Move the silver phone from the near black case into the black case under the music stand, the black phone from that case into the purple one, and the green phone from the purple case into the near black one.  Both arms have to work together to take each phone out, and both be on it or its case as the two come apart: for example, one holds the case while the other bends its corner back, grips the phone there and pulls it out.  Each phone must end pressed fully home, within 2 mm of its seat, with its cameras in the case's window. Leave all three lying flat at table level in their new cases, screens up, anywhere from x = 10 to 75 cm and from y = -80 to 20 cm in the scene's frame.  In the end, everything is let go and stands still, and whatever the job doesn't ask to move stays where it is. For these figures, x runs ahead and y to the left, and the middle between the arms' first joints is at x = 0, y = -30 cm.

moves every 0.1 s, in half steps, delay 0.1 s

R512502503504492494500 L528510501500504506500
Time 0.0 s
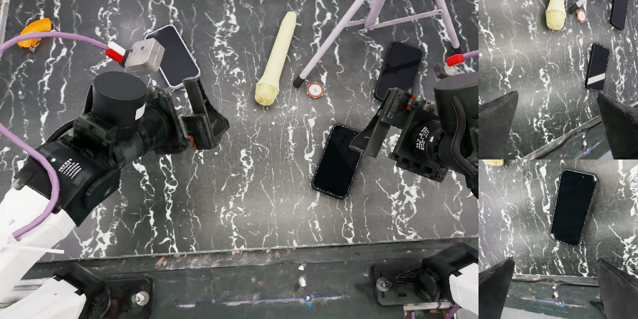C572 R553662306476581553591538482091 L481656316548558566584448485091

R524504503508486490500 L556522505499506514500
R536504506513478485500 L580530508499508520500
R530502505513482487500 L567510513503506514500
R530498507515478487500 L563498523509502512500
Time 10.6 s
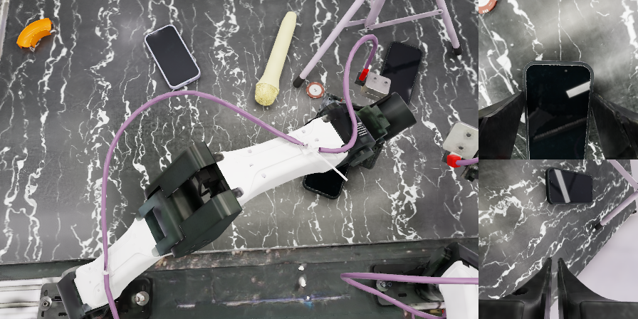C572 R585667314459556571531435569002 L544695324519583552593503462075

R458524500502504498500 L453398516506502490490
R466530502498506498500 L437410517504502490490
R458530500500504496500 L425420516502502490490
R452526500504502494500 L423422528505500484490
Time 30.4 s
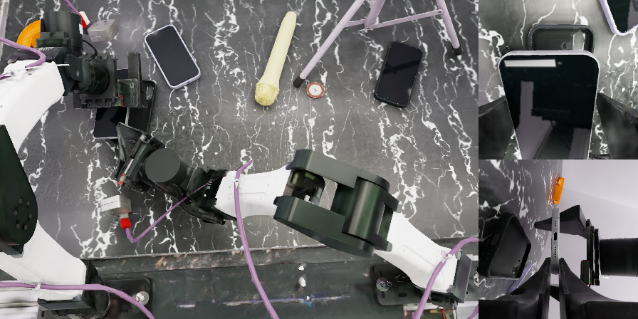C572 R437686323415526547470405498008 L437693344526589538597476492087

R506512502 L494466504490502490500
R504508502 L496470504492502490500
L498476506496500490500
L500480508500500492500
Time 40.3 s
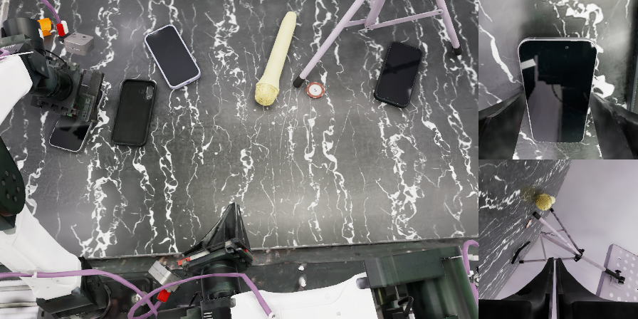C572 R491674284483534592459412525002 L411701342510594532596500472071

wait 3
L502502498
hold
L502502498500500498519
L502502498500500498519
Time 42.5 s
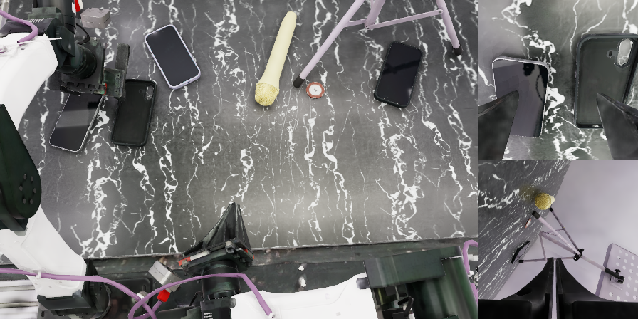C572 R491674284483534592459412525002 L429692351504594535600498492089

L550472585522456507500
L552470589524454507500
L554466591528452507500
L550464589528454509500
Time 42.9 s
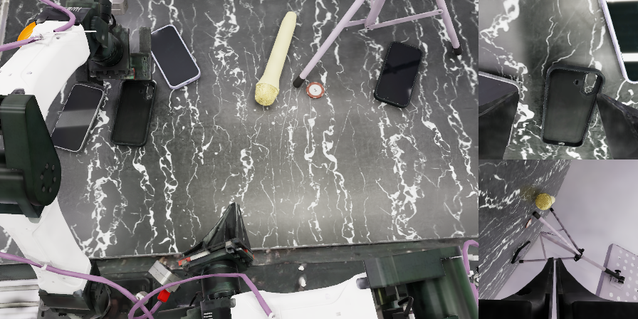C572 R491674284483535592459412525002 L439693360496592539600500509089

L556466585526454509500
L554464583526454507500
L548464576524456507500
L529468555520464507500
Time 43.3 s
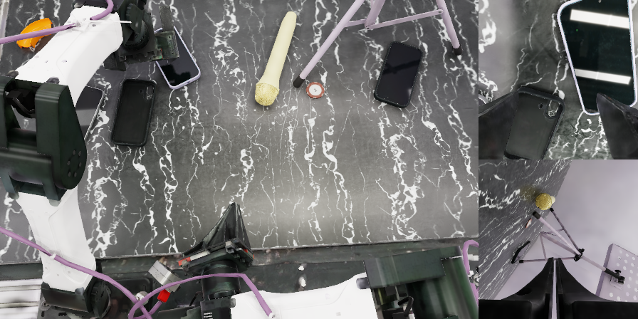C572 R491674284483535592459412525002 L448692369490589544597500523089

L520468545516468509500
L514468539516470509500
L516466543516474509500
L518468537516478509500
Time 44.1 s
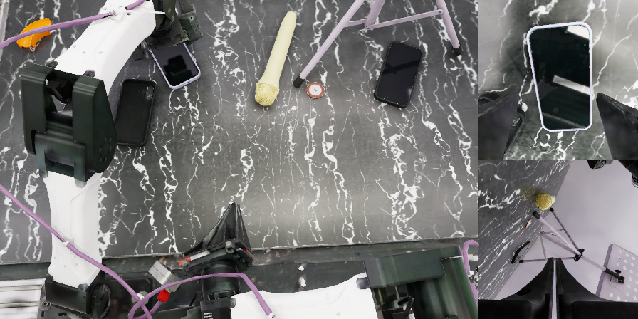C572 R491674284483535592459412525002 L456693376481588544592500540089

L507466528514486509500
L507468526514488509500
L501468520512490509500
L497468518512492509500
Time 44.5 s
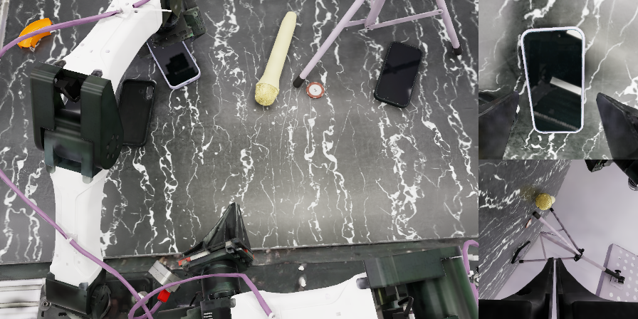C572 R491674284483535592459412525002 L458692378479587544590500543089

L495468518512492509500
L495468520514494509500
L495468520514494509500
L495468520514494507500
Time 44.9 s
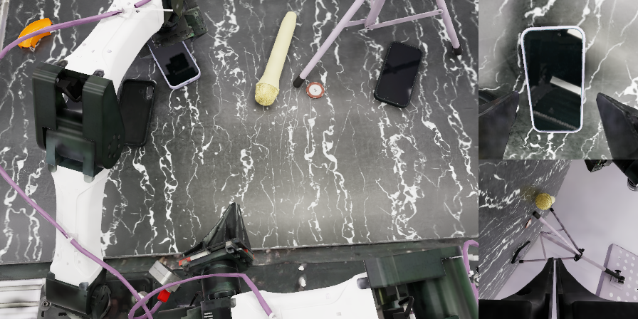C572 R491674284483535592459412525002 L457692377477587544590501544089

L497470518512494507500
L497476516510496504500
L498484510506498502500
L496496502
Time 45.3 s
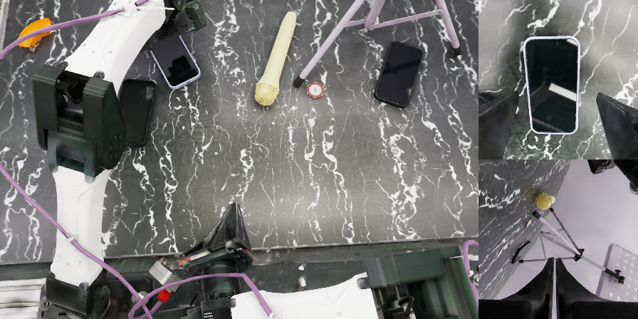C572 R491674284483535592459412525002 L457688380474584548589501546089

L498502498
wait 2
L490512506
L479520513500498500500
L471530521
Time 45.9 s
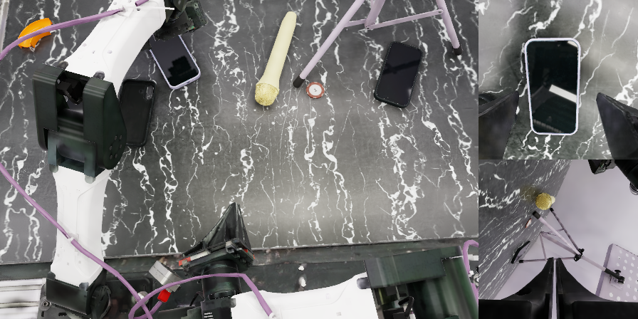C572 R491674284483535592459412525002 L457688380474584548589501546089

L467538524
L469538521
L479528515
L494516510
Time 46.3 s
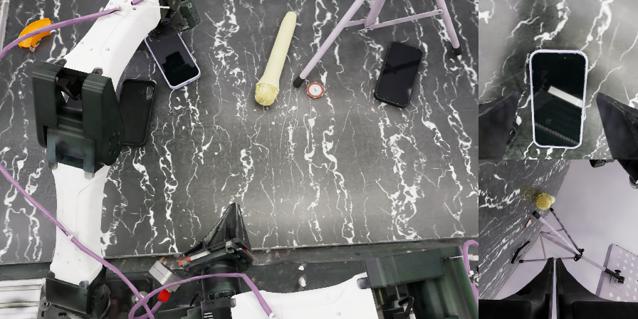C572 R491674284483535592459412525002 L453692383472584547587501549089

L500520506
L502528506
L502536504
L500536500
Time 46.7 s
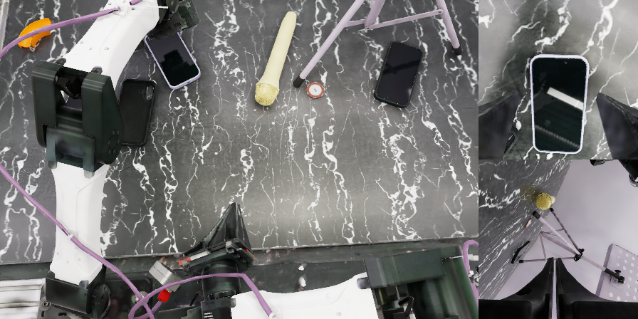C572 R491674284483535592459412525002 L453693383473583549587500549089

L500536500496504500500
L500536500
L500538502
L500540500
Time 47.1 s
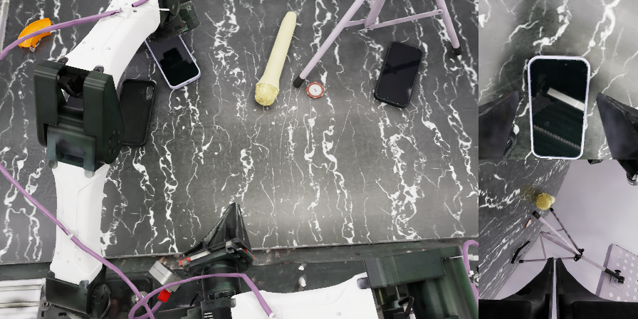C572 R491674284483535592459412525002 L453695384473583549587500549089

L500538500
L500532498
L500526498
L500522498
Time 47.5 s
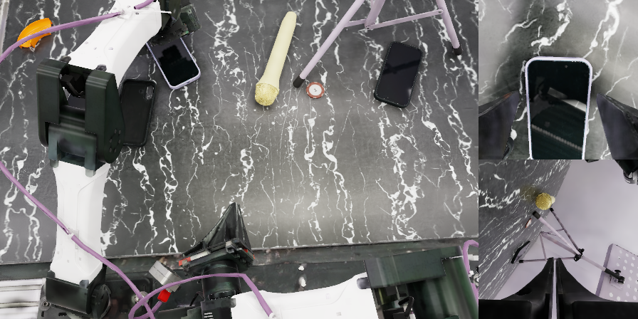C572 R491674284483535592459412525002 L453698384473583548587500549089

L500518498
L500518498
L500518498496504500500
L500514498
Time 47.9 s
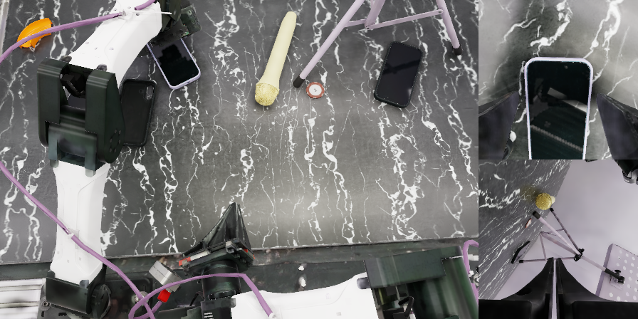C572 R491674284483535592459412525002 L453699384473583548587501548089

L500510498
hold
hold
L498496502
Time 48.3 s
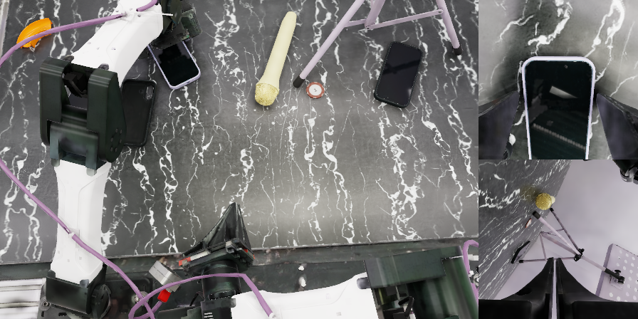C572 R491674284483535592459412525002 L453700383474584548588501547089

hold
hold
hold
hold
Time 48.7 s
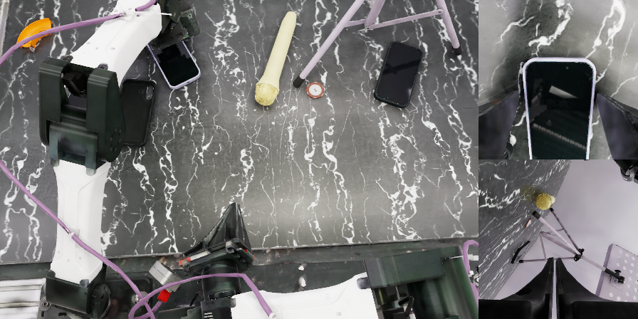C572 R491674284483535592459412525002 L453700383474584547588501547089

hold
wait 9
L502496500500500500460
L502498500500500500460
L502498500500500500460
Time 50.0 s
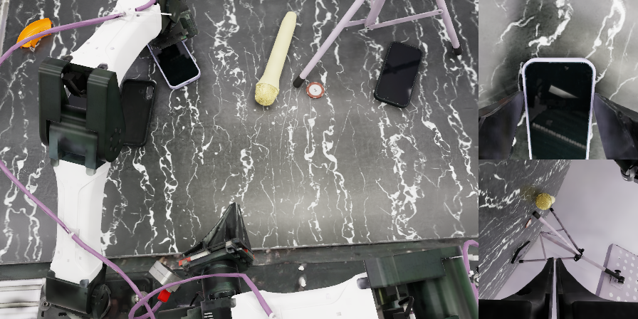C572 R491674284483535592459412525002 L453700383474584547588501547075

L500498500500500500460
L500498500500500500460
L500498500500500500460
L508470490
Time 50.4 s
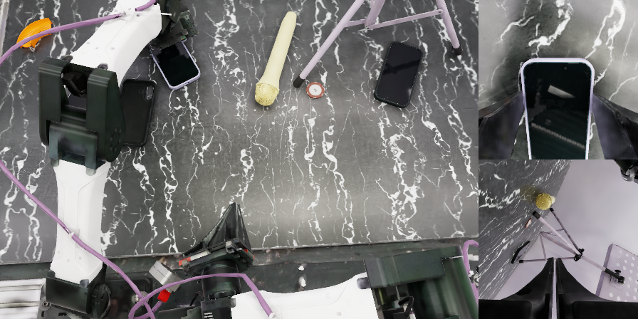C572 R491674284483535592459412525002 L453700383474584547588501547075

L515444479
L519428475
L530412465506510494490
L542396452509518488490
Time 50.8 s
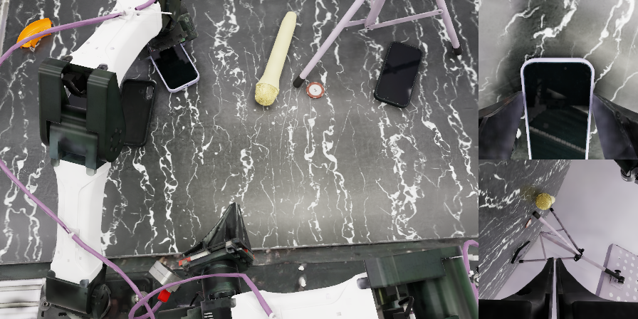C572 R491674284483535592459412525002 L453700380473586543588505546075

L547388448513522487490
L555400445513532481490
L561424439513542477490
L565456431509550472490
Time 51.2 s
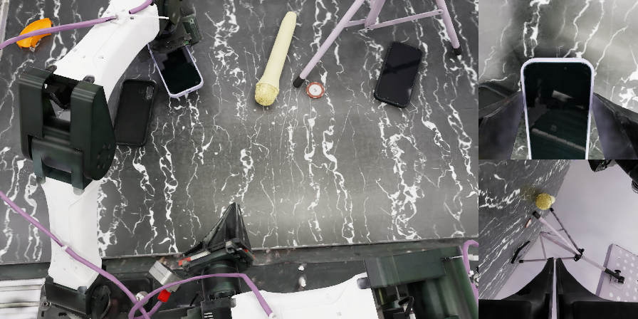C572 R491674284483535592459412525002 L459689370484587546593498536075

L571468431509554470490
L577464440514558469490
L581458446516558465490
L583456444518560465490
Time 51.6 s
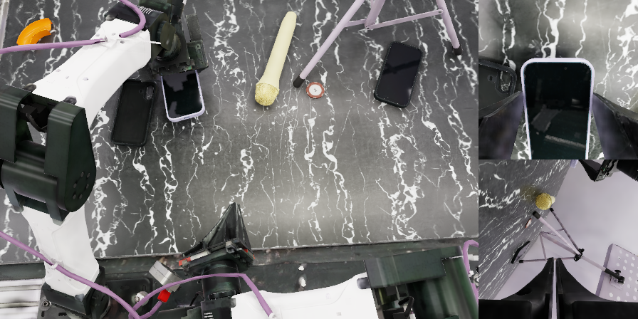C572 R491674284483535592459412525002 L466690357504590544598489515075

L583456442518560463490
L583458438516560463490
L585460434516560463490
L585460434514562463490
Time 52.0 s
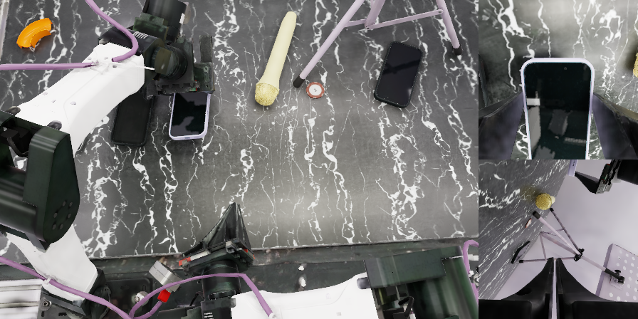C572 R491674284483535592459412525002 L474688346526588541596475491075

L584462430514562463490
L584462426514562461490
L582464424514562461490
L576480428512556463490
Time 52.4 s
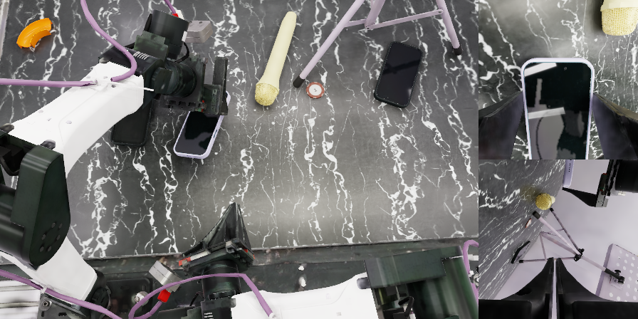C572 R491674284483535592459412525002 L483688335546583531587463468075

L571492437512552465490
L554512459511538471490
L541524476511526477490
R489508521 L530516491513518481490
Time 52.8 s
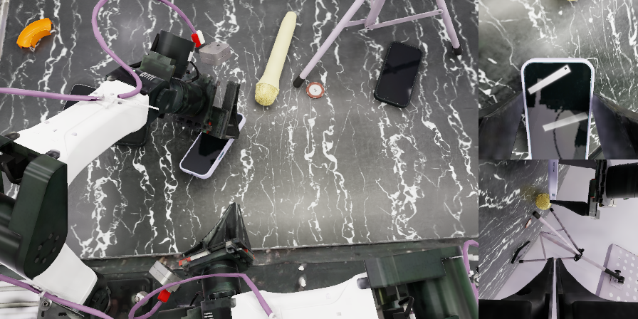C572 R491674284483535592459412525002 L489692328558578523577456454075

R478518541 L526510497511514483490
R467526558 L524508497507512484490
R465528566 L522506495505510486490
R465528560 L520508491503510488490
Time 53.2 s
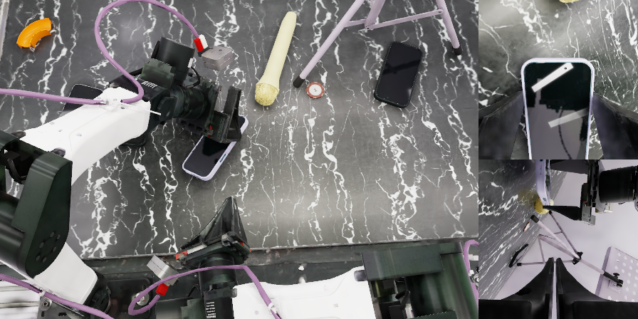C572 R489675289483534592459412525002 L489693329560576525575456451075

R466532546 L519510489503508488490
R470536537 L519512489503508488490
R474540531 L517514489501508488490
R481542529 L519512489501508488490
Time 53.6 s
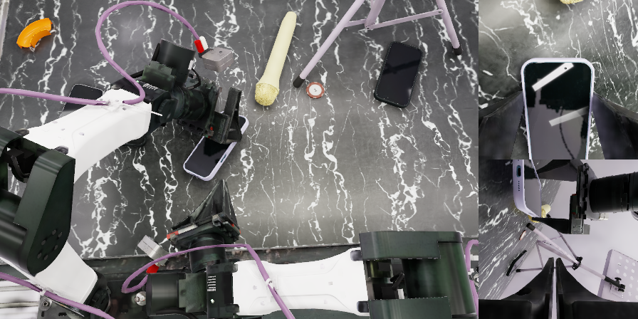C572 R485676295482533593461411524002 L489695329561576525575456451075

R483542527498500494500 L519508489501508488490
R485540525 L519506489501508488490
R487538523 L517506489501508488490
R487536523 L517506489500508490490
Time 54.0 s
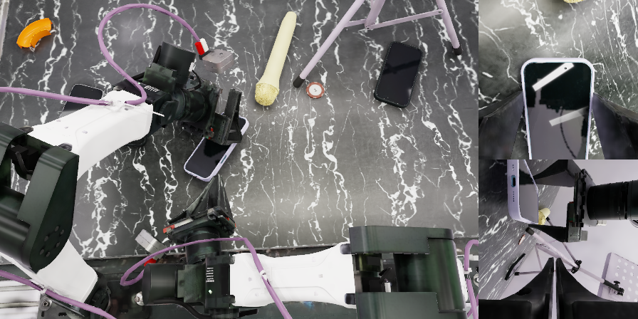C572 R483678298482533593459412524002 L490696329561575525575456451075

R487532523 L517506487500508490490
R489530519 L517504487500508490490
R491530514 L517504487500508490490
R494528510 L517502487500508490490
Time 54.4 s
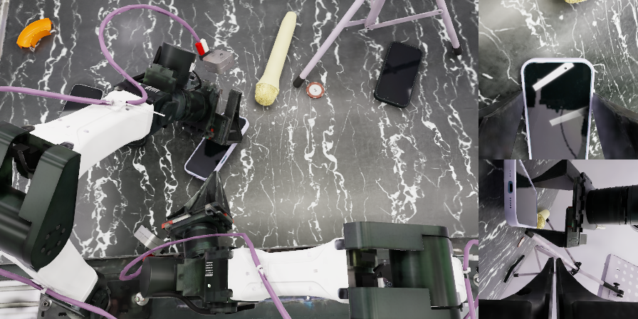C572 R483678299482533593459412523002 L490696329561575525575456451075

R494528510 L517502487500508490490
R494528510 L515502487500508490490
R494528510 L512500491500506492490
R496524508 L512500491500506492490
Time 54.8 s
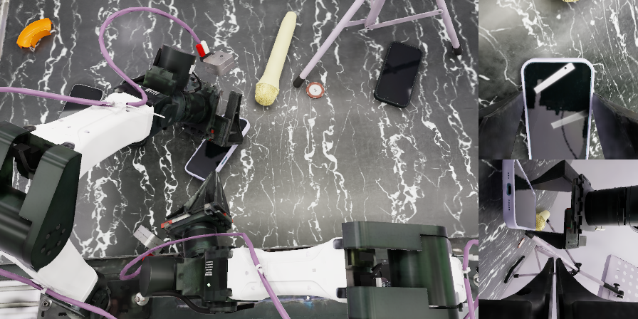C572 R482681300483534592458413524002 L491697328564573524572453449075

R496514506 L506500494
R496500504 L502502494
R496494502
R496494500
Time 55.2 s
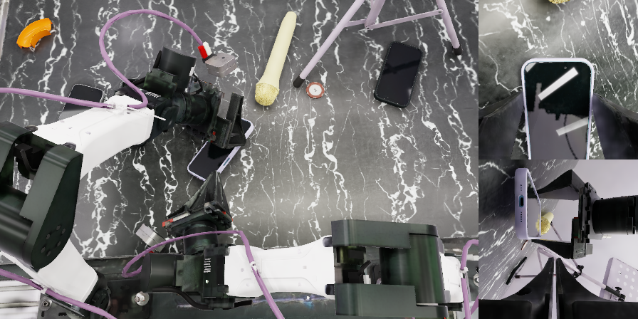C572 R482683300483535592458413525002 L492696328566571523570452447075

R498494500 L496502500
R498496500 L496502500
R498496500 L496502500
R498496500 L496502500
R498496500 L496502500
R498496500 L496502500
R498496500 L496502500
R498496500 L496502500
L496502500
hold
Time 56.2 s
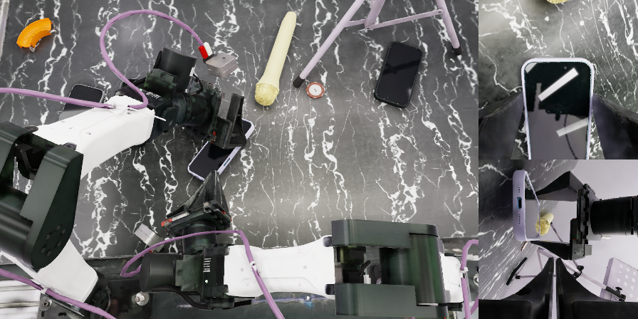C572 R482682300483535592458413525002 L492696328566571523570452447075

L496502500
hold
L496502500
hold
R498506502 L498502500
R496512506 L500504500
R494516508 L502504502
R494522510 L502506502500500500490
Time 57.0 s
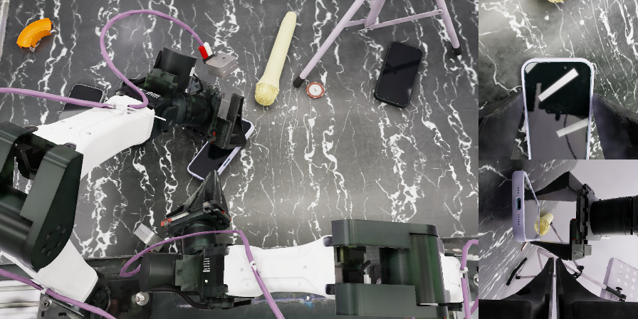C572 R481682301482534592459412525002 L492696327566571523570452447075

R494524508 L504506502
R494526508 L504506502
R492524508 L504506502
R492524508 L502506502
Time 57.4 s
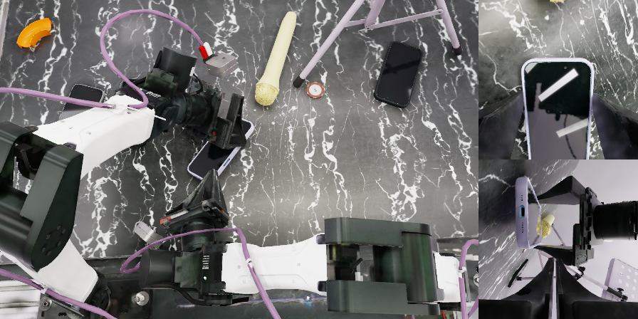C572 R481685302483534592459412525002 L492696327566572523570452447075

R494520506 L502506502
R496514502 L502506502
R496510500 L502506502
R496510500 L502506502
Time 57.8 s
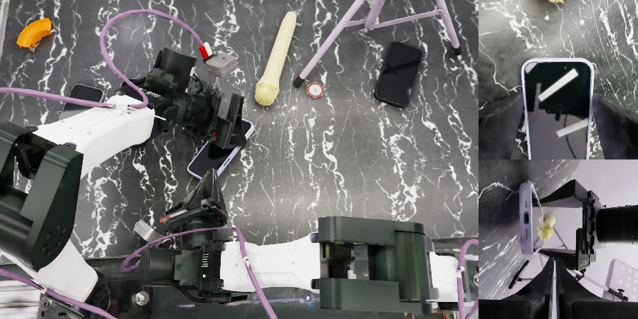C572 R480686302483534593459412525002 L492696327566572523570452447075

R498510500 L502506502
R498508500 L502506502
R500504500 L502506502
L502506502
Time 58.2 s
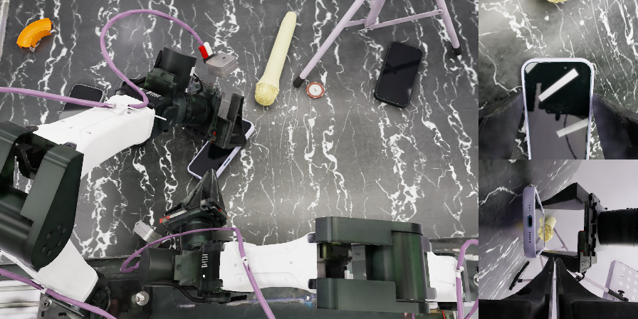C572 R480687302483534592459412525002 L492696327566571523570452447075

L502506502
L502506502
R502500500500500500540 L502506502
R502500500500500500540 L502506502
R502500500500500500540 L502506502
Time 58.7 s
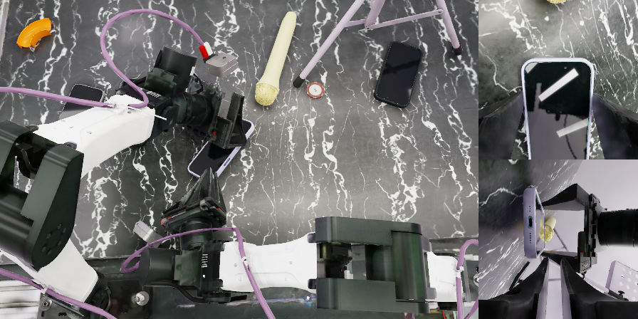C572 R480687302482534592459412525042 L492696328566571523570452447075

R502502500500500500533 L502506500
R502502500500500500529 L502506500
R502502500500500500515 L502506500
L500506500
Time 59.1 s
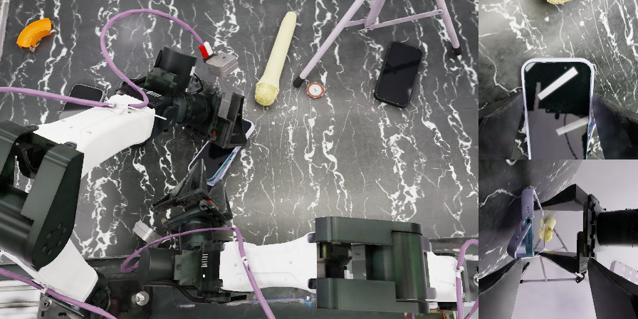C572 R480687302482534592459412525073 L492696328566571523570452447075

R504502500 L500506500
L502506500
R504502500 L502506500
R504502500 L502506500
R504502500 L502506500
L502506500
L502506500
L502506500
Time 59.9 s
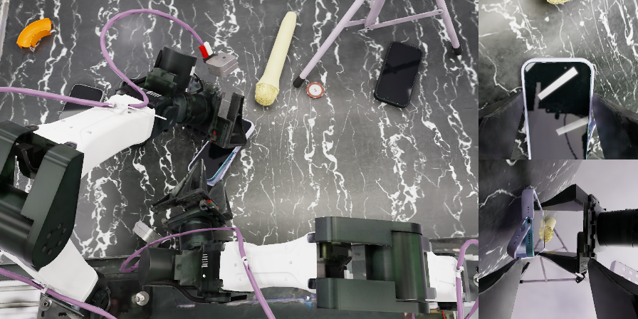C572 R480687302482534592459412525073 L492696328566571523570452447075

L502506500
L502506500
L502506500
R502502504 L502506500
R500502506 L502506500
R500504510 L502506500
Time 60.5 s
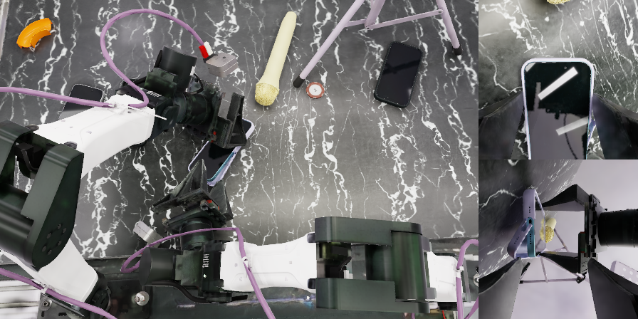C572 R480687302482534592459412525073 L492696328566571523570452447075

R497504514 L502506500
R497506516 L500506500
R495506516 L502506500
R497512512496494502487 L502506500
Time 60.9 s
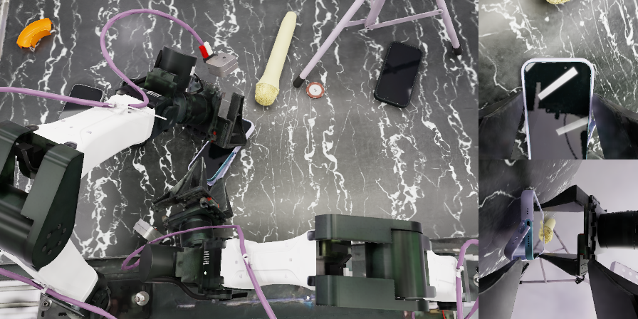C572 R480687304482534592459412524073 L492696328566571523570452447075

R500518508494488504487 L502506500
R502522506490482506477 L502506500
R498512506490478510486 L500506500
R494510506487476511477 L500506500
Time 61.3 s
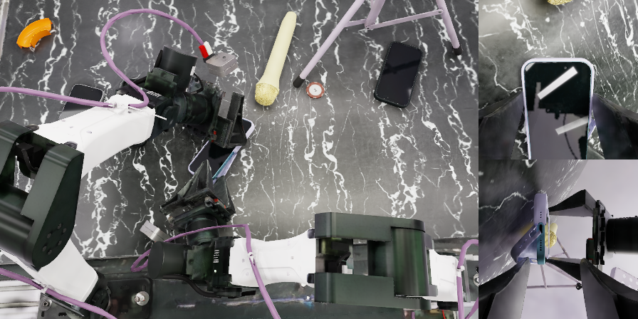C572 R482691304475538589456413524044 L492696328566571523570452448075

R494510508487474513486 L500506500
R494514510485472513476 L500506500
R492512508485470515486 L500506498
R490510508487476511490 L500506498
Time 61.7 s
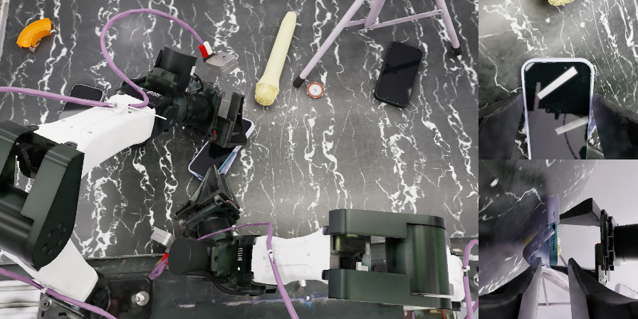C572 R483694304464542583456413524019 L492696328566571524571452448075

R486500507492486510500 L500506498
R488500505496492506500 L500506498
R490498504498496506500 L500506498
R492498502498496504500 L500506498
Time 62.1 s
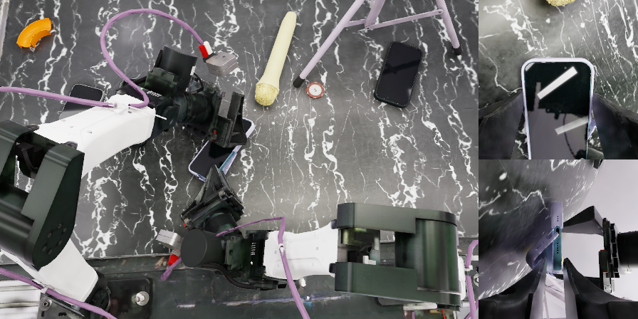C572 R482695305458543580457413524018 L492696328566571524571452448075

R492496502 L500506498
R494496500498498504481 L500506498
R496496500500500504481 L500506498
R496496500500500504489 L500506498
